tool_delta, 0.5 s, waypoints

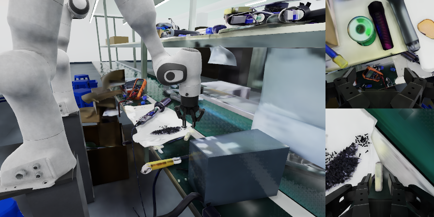R 121 330 715, 6 98 17, 93 0 -36, 31. L -69 -216 1342, 24 97 4, 15 0 -99, 85. Camera 399, 0 34 94, 100 0 0

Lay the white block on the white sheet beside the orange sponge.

R502499547499502500500 L500500500500500500501
